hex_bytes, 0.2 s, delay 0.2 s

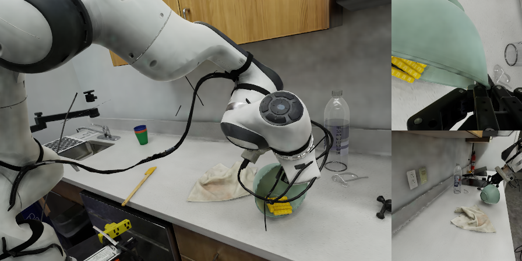R 236 375 595, 32 75 59, 67 -61 41, 6. Camera 506, -6 32 94, 98 17 0

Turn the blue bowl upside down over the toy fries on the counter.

7F78118157A5861875FFF
